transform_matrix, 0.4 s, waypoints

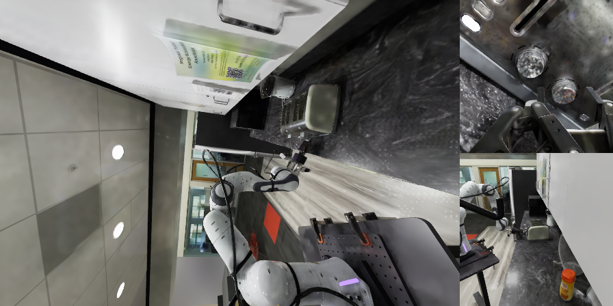R 638 -78 56, 66 -72 -22, -37 -57 74, 50. Camera 132 -601 631, 54 83 -15, 1 -18 -98
matrix: 0.656 -0.374 0.655 0.638 0.399 -0.566 -0.722 -0.078 0.640 0.735 -0.222 0.056; gripper: 0.050

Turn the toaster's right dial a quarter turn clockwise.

matrix: 0.657 -0.374 0.655 0.638 0.399 -0.566 -0.722 -0.078 0.640 0.735 -0.222 0.056; gripper: 0.010
